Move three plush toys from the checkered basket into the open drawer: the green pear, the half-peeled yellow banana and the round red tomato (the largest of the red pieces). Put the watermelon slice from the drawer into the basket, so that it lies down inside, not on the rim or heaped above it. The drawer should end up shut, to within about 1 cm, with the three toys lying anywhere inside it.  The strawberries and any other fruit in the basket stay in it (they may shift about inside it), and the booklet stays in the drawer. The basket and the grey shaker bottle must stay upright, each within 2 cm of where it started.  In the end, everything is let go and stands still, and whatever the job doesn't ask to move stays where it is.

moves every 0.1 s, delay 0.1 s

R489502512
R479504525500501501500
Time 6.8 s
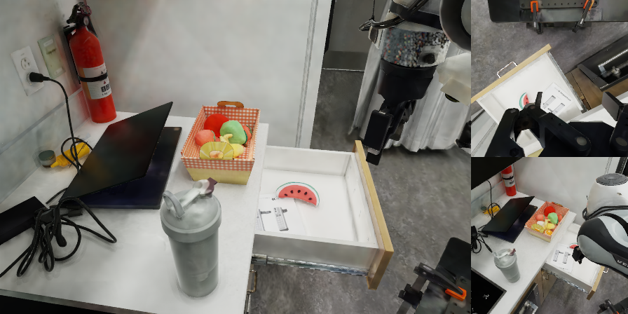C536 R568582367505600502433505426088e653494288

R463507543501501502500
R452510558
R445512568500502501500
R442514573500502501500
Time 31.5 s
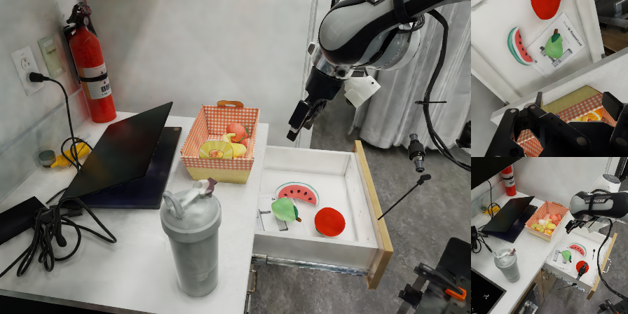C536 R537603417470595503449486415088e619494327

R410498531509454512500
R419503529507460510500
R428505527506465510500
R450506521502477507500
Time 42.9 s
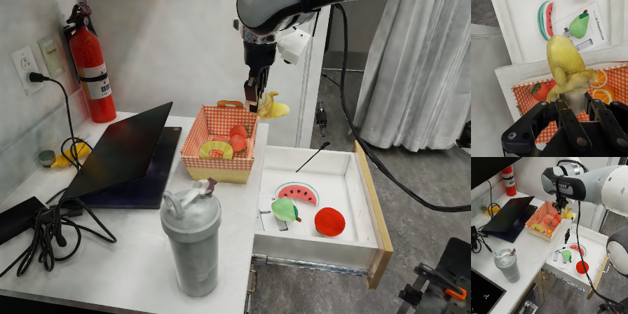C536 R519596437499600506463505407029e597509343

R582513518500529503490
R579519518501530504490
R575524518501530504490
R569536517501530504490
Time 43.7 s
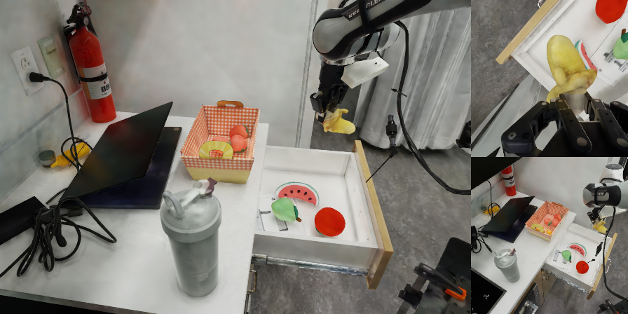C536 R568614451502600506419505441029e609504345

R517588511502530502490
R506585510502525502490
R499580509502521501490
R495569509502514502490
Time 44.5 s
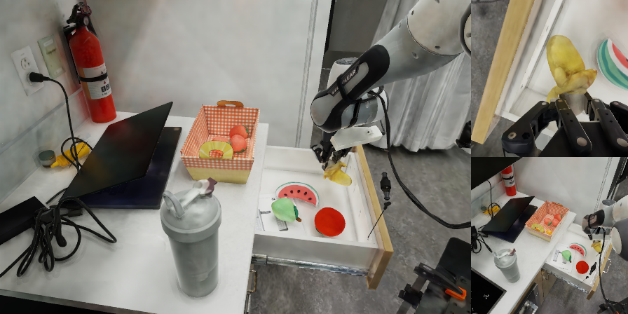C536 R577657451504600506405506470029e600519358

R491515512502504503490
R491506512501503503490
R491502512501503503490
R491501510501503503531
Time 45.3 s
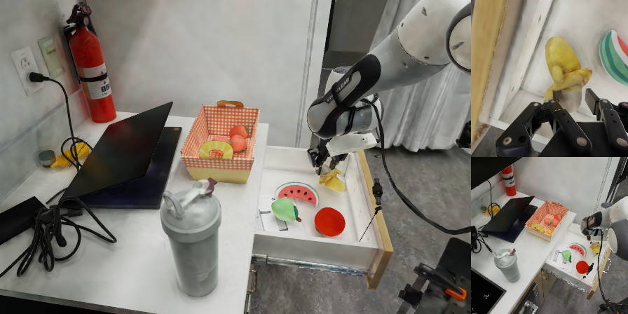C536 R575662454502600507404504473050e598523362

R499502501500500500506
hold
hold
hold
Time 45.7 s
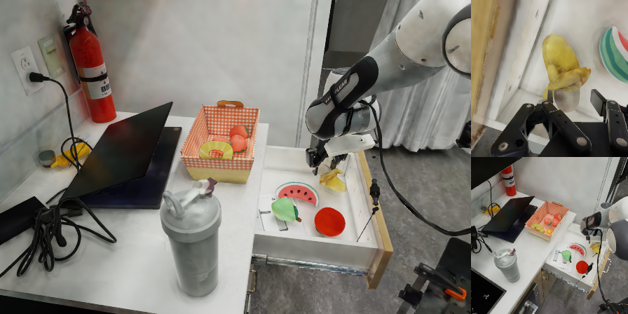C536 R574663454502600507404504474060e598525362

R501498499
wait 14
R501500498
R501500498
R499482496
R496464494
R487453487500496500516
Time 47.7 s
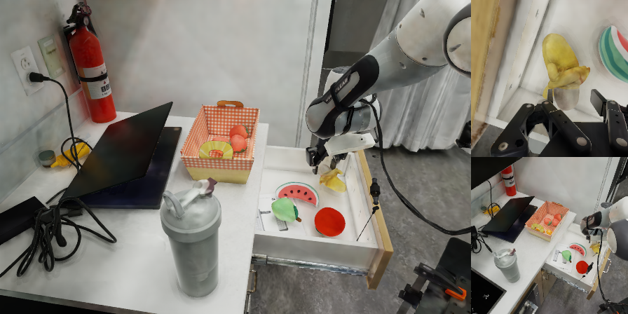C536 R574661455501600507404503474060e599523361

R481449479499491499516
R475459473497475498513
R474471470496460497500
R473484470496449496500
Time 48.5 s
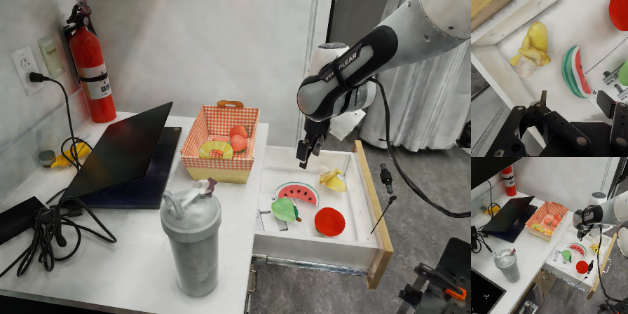C536 R557645442499600503443502418076e602513353

R493498494498476498500
R500498501499489498500
R503499503499494498500
R503499503499497499500
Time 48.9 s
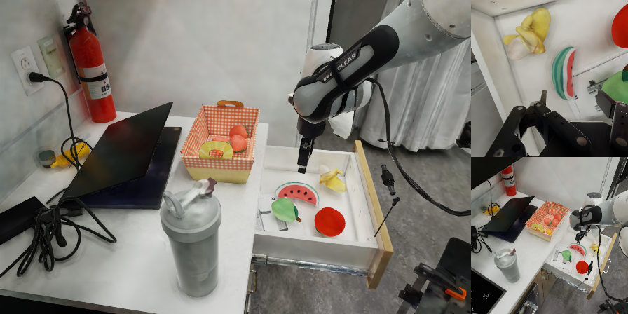C536 R553645439499600501466501406076e603513353

R502499503
R501499503
R499499503
R498500502
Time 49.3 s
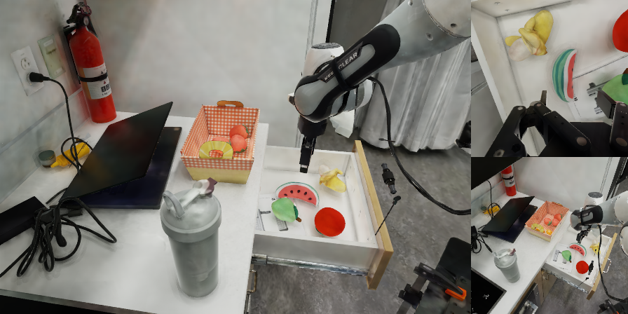C536 R554644439500600500468500405076e603513353

R498501502
R499502501
R500502501
R500502501
R500502501
R500502501
R498519502500501499500
R496535504500502499500
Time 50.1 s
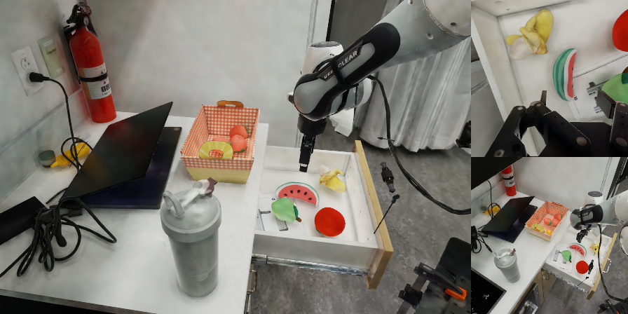C536 R554644439500600500468500405076e603513354

R495552505
R494562507
R493562507502503501500
R494557507502503501500
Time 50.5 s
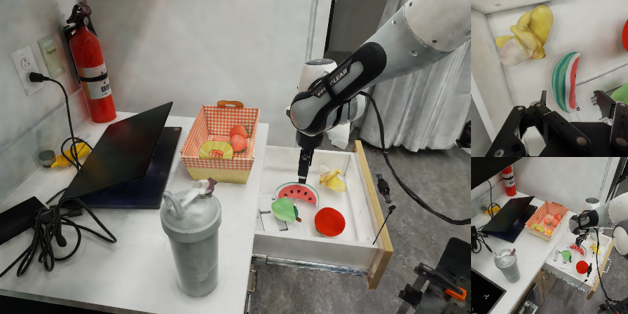C536 R555657438502600498469499405076e600519358

R494548508502503502500
R493540508502503502500
R493526508503503502500
R493514507503503502500
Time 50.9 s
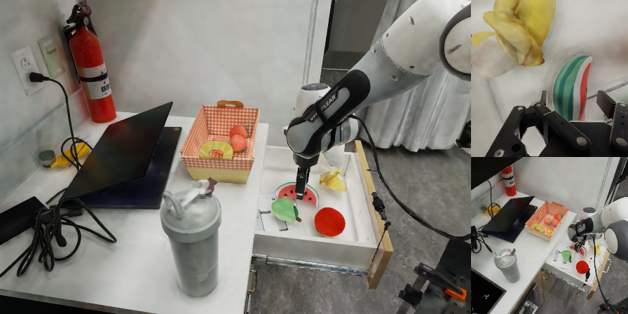C536 R555672438502600498469498405076e597528364

R493505506503503502500
R494500505503503502500
R495500505502503502460
R497501503502503501460
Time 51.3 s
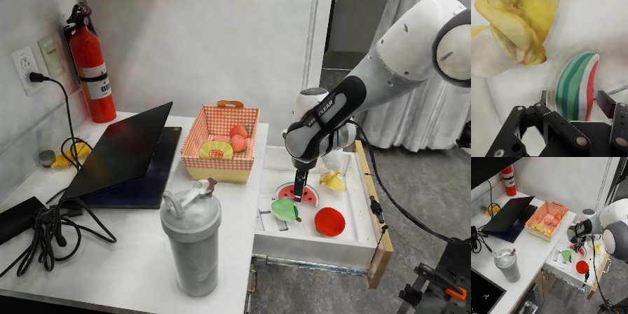C536 R554674440502600499468499405074e596530365

R498501501501502501460
R499502500500501501460
R499502499500500500460
R500501498500500500460
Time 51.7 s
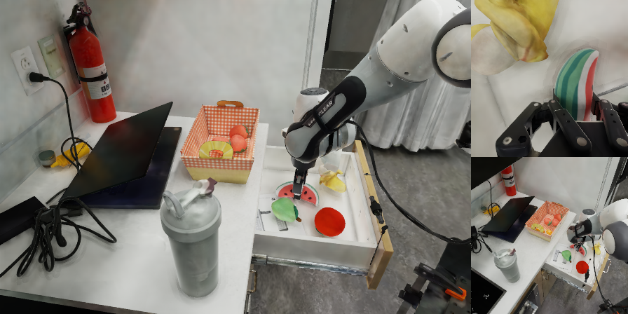C536 R553674441501600500466500406045e596530365

R500501498500500500460
R500501498500500500460
R500500498500500500460
hold
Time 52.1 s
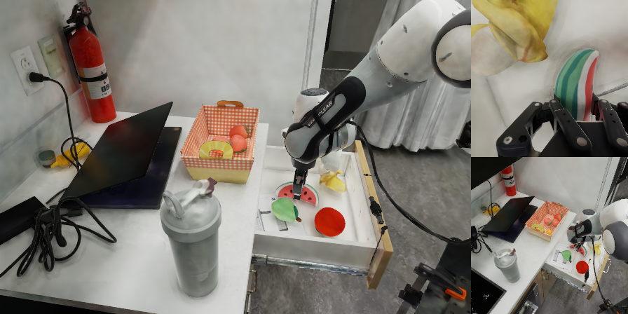C536 R553674440501600500466500406044e596530365

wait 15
R501481500
R501463500
R501437500500499500490
R501416498499497500490
R502402495498494499490
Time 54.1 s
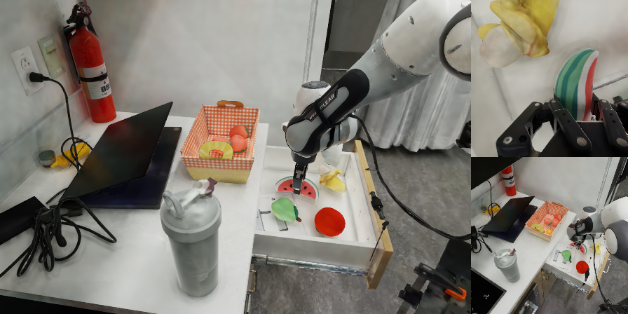C536 R552666442500600502466501406044e597525362

R504396493498491499490
R506397493498489498490
R508400493499488498490
R505403493499488498490
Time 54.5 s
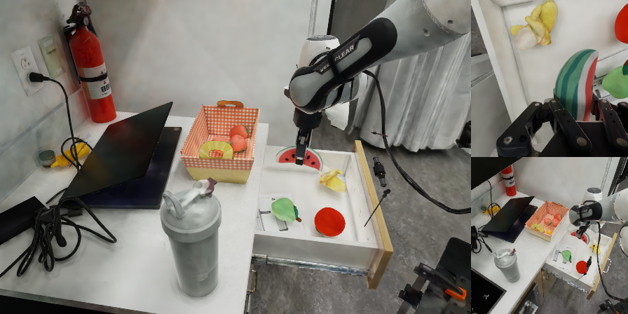C536 R551637442498600501471500404044e604512353

R502405494499487497490
R485411493500487497490
R468417494500487497490
R445437492500487497490
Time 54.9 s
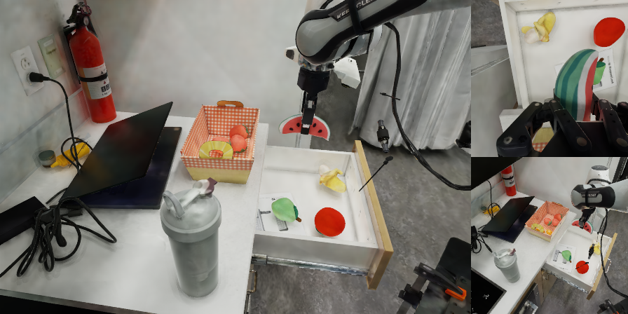C536 R549610439498600500481500402044e609503344

R429455492500487497490
R419476493500488497490
R414492496500490496490
R413503500500491496490
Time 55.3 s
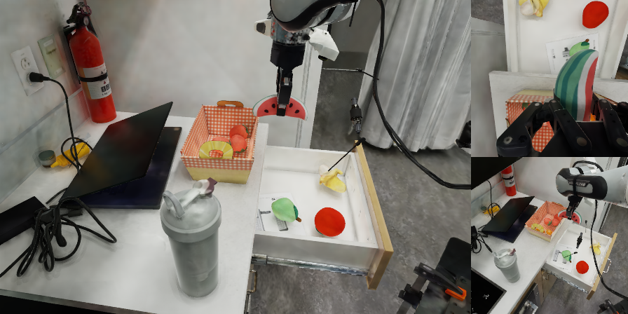C536 R528595432497600500494500400044e605504342

R413509502501492496490
R426517506501493497490
R440524509501495497490
R459532513501496497490
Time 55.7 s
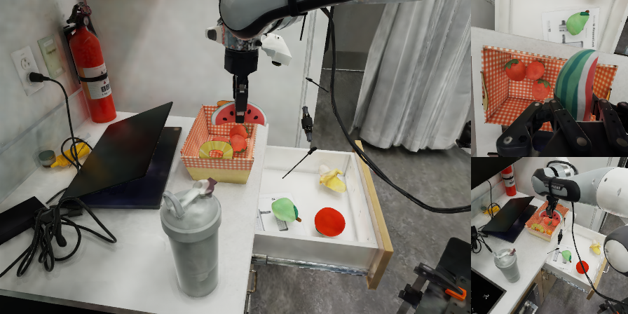C536 R502598426498600499504499400044e593515347

R473536515501497497490
R486539515501497497490
R492539515501497498490
R495537516502497499490
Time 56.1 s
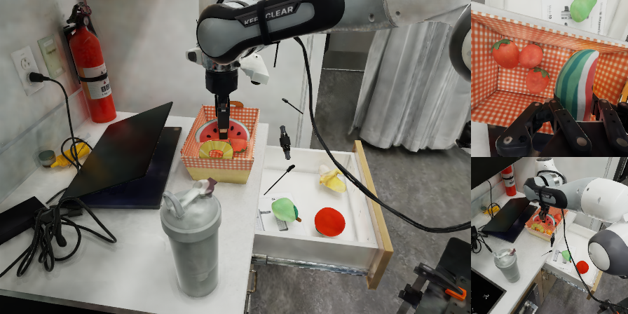C536 R494610426500600498508498400044e585524351

R496534515502497500490
R497532514502497500490
R499530513502497500490
R500521512502498500490
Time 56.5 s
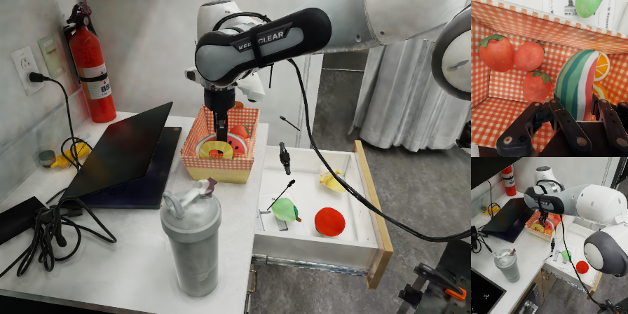C536 R493621427501600498509498400044e583529353

R501511511
R502504510
R502500510
R502500510502498500517
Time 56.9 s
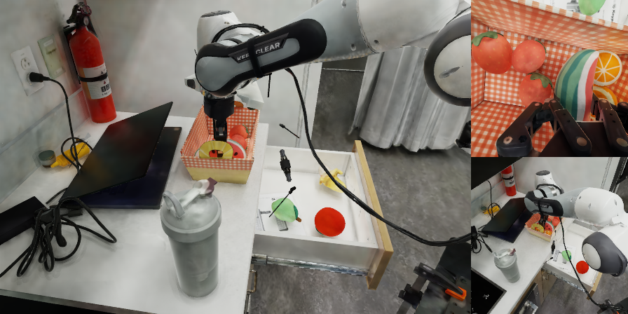C536 R493625427500600498509498400044e582530354

R502500510502498500517
R502500509501498500517
R501500507501499500510
R500501505
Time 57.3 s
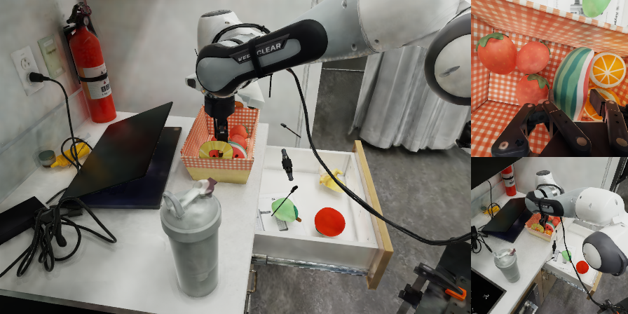C536 R493625429501600500511500401059e582530354

R499501502
R498501501
R498500500
hold
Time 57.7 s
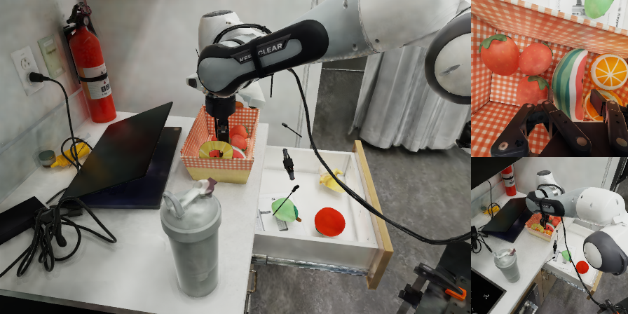C536 R494625430501600500511500401060e583531354

hold
hold
hold
hold
hold
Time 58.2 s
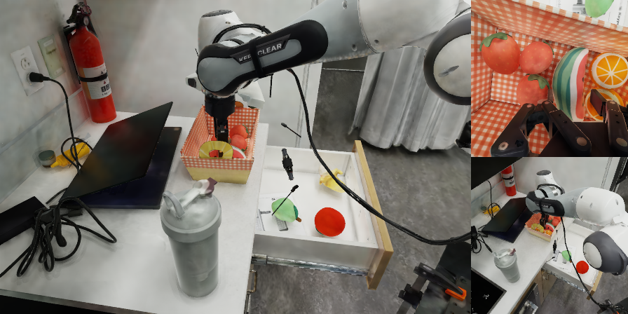C536 R493625430501600500511500401060e583531354

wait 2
R502483500
R503465499
R518445497499501500460
R535430493498501499460
R561440488497502499460
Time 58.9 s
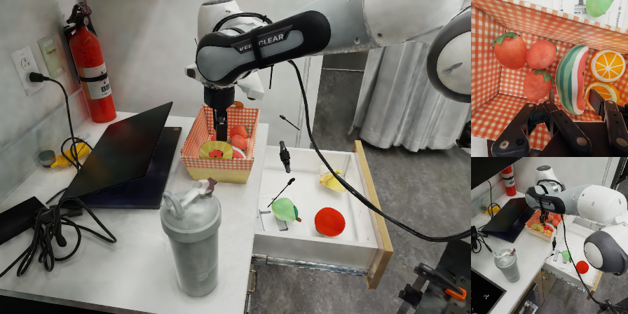C536 R493617432499600502510502401052e584528354

R582456483496503499460
R598483476495504500462
R604503470495504500471
R605514468495505502480
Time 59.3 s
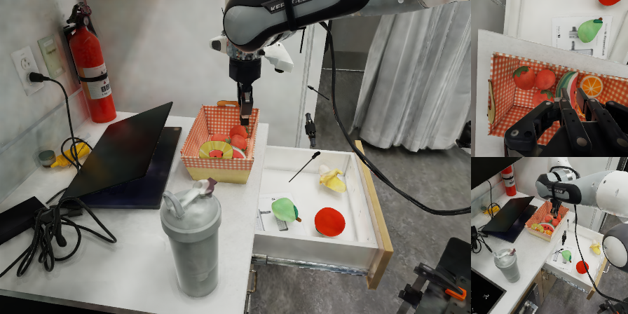C536 R512604433501600501508501400015e595515350

R605517466496505502489
R604516466497505503500
R602514467498505503500
R600512468498505504500
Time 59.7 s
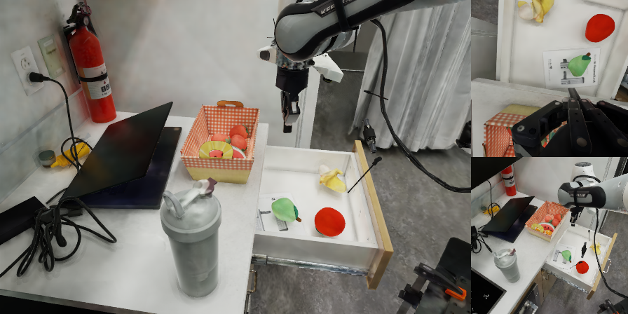C536 R540610430501600497503497400000e608503342

R597512468498505504500
R596512469498505504500
R594512470499506504500
R591513471499506505500
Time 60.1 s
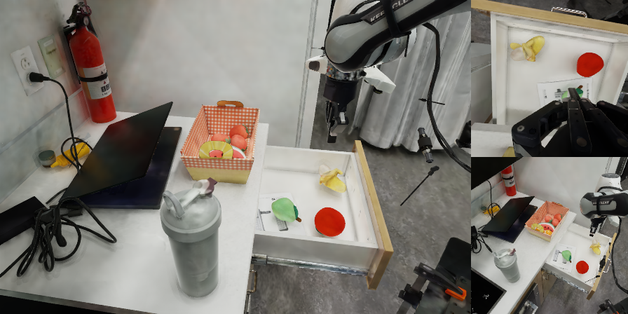C536 R569615426501600495499495400000e619497335

R589515472499506505500
R584523473499505505500
R580531475499505505500
R568546477499505505500
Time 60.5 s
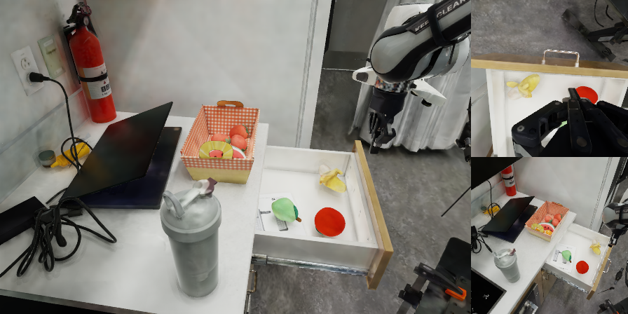C536 R596622422500600492494492400000e626494330

R558558480500506505500
R539572484500506504500
R525583488499506503500
R510586492498505503500
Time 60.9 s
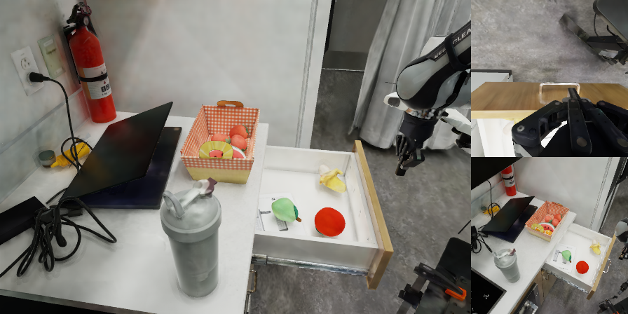C536 R614638418496600492490492401000e628496335

R500585496498505502500
R495573499499504502500
R492560503500503501500
R494537505
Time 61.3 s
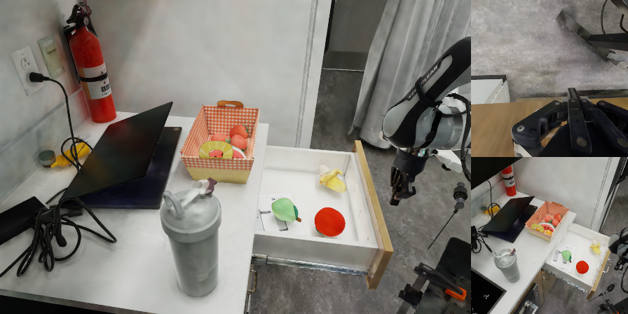C536 R615662415495599490487489401000e622504351

R497518506
R499505505501502502500
R501498504501502502500
R501496502501502502500
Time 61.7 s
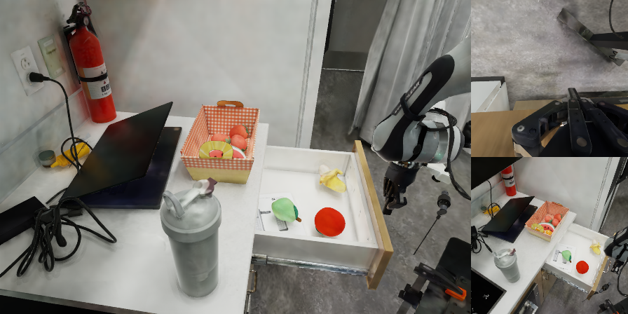C536 R613670416496599489487489401000e620510358

R501497500501502502500
R501497499
R501497498
R500497498
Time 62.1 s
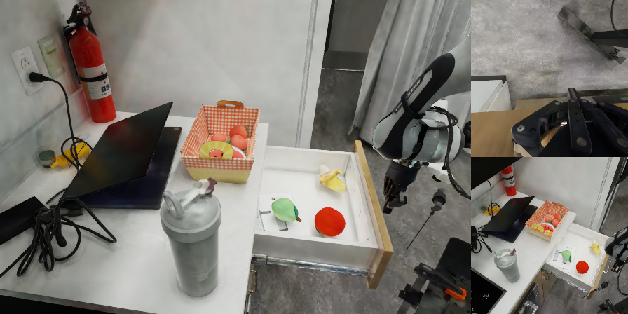C536 R613670417494599490485489402000e621510358

R500497497
R500497497
R500497497
R501497497
R501498497
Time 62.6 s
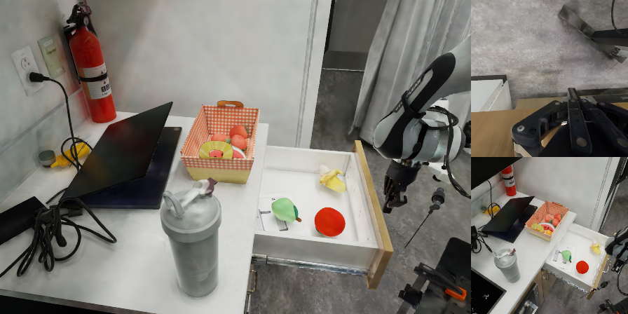C536 R613670417494599490485490402000e621510358

R500499498
hold
hold
hold
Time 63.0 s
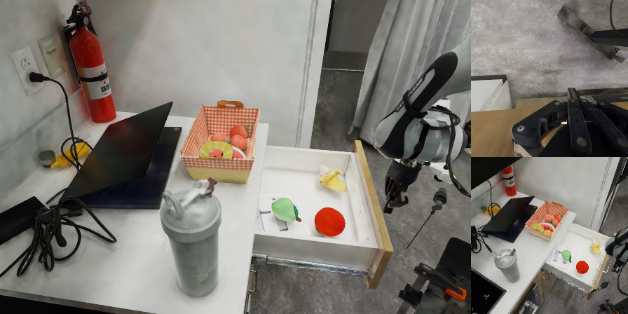C536 R613669416494599491485490402000e621509357

hold
R494501501
R489501502
R483501503501500500500
R480501504
R477501505
R476501506
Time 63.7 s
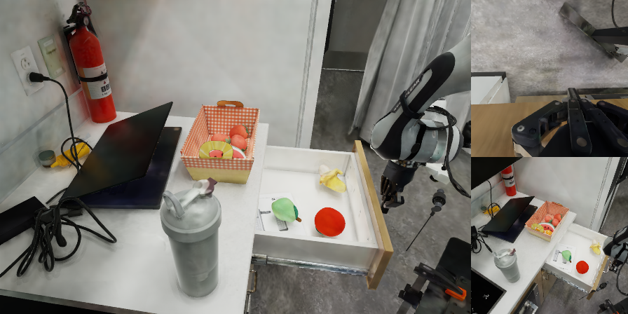C536 R610669416493599491487490401000e620509357

R468501509501503501500
R457502510500503502500
R442502513500503504500
R429503515499503506500
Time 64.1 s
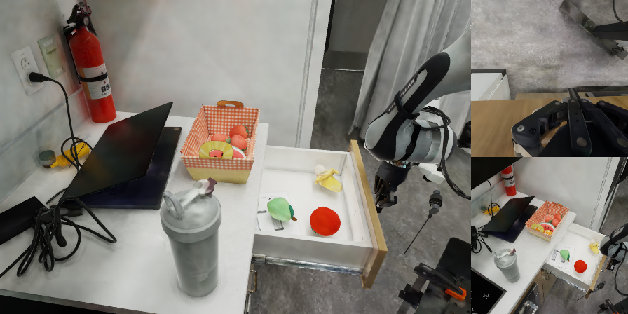C536 R604668416492599492487491401000e619510357

R421504516499503507500
R418505517498503507500
R418506517497502507500
R419506517497502507500
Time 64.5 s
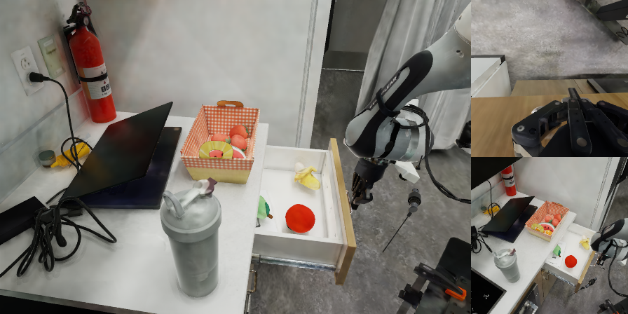C536 R586668419486599493487492401000e615511358

R420507516496503508500
R420507516496503508500
R420507516496503508500
R420507516496503508500
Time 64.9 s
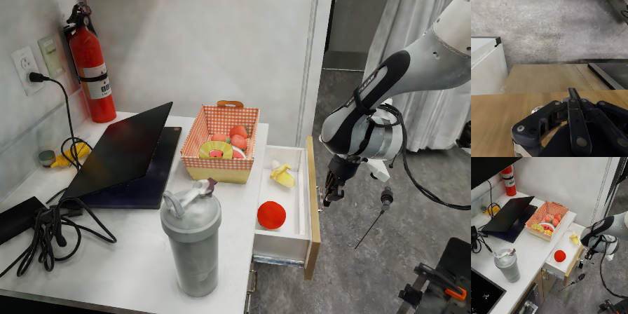C536 R567668422479597493488490401000e611515361

R421507516496503507500
R421507516496503507500
R428507515496503507500
R435507514496503506500
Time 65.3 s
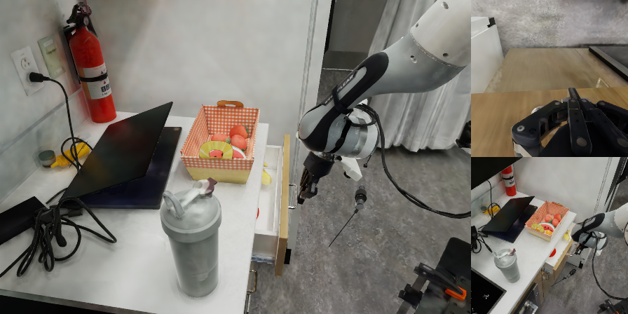C536 R548668425472596492489489401000e607520363

R445508513496503504500
R453508512496502502500
R458508510496502501500
R460508510497502500500
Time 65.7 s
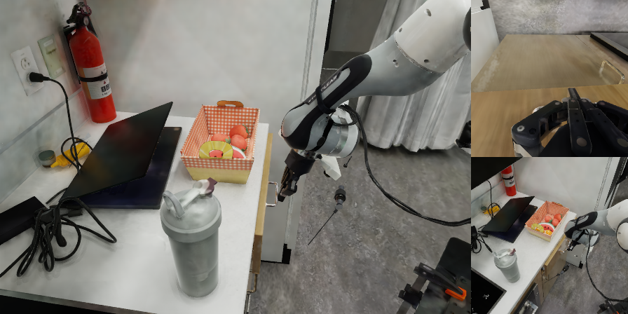C536 R535668427468594492489487401000e603525365

R470508508497502499500
R478508507497502499500
R486508506497502498500
R491509505497502498500
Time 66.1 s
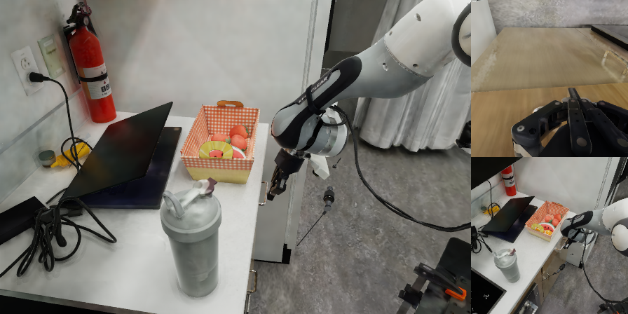C536 R528667428466594491489487402000e600528366

R494509504497502498500
R494509504498501498500
R494508504
R495507503
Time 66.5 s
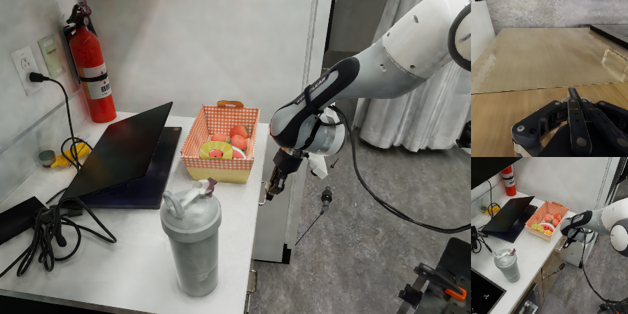C536 R527668429467594490488485402000e600529366

R496504502
R497501501
R498498500
R498497500
